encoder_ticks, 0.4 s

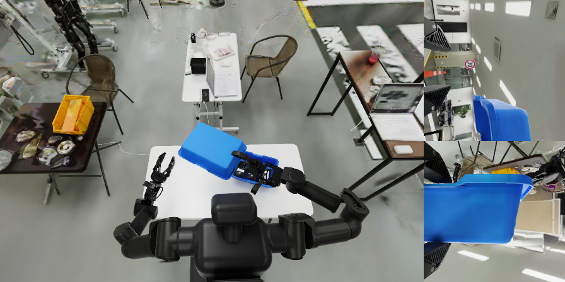R joints -34 -74 52 -129 27 -8 -8, 423 -44 530, 51 86 1, -1 0 100, 80. L joints -7 50 -36 -74 53 -60 -18, 499 308 426, 82 -44 38, -43 -90 -11, 50. Camera -133 47 1540, 55 1 -84, -3 -100 -2
1657,1204,2639,581,2354,1954,1954,80,1965,2612,1634,1210,2646,1362,1848,50

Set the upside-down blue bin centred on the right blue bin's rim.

1724,1215,2676,531,2413,2129,1926,39,1972,2640,1630,1194,2677,1390,1841,50
